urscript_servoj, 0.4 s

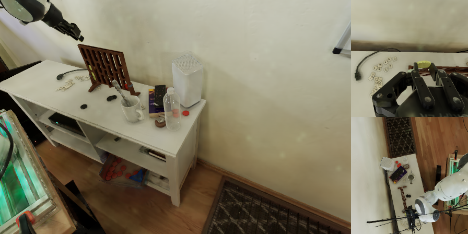R joints -21 15 51 -138 -103 164 -75, 462 323 281, 54 19 -82, 33 -94 -1, 30. Camera 182 -577 570, 50 52 -70, 69 -72 -4
servoj([-0.3665, 0.2633, 0.8944, -2.4064, -1.7916, 2.8607, -1.3069])
rq_move(168)

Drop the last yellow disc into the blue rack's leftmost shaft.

servoj([-0.3658, 0.2587, 0.8946, -2.4126, -1.7948, 2.8587, -1.2996])
rq_move(255)
